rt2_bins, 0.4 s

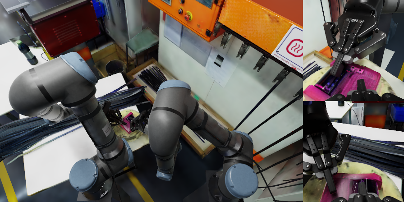R 361 175 104, 55 67 -49, 77 -64 -1, 0. L 333 217 99, -22 -84 -50, -97 26 0, 1. Camera -141 32 1084, 54 2 -84, 4 -100 -1

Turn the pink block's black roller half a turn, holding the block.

0 134 124 130 128 128 128 255 129 129 129 128 128 128 255
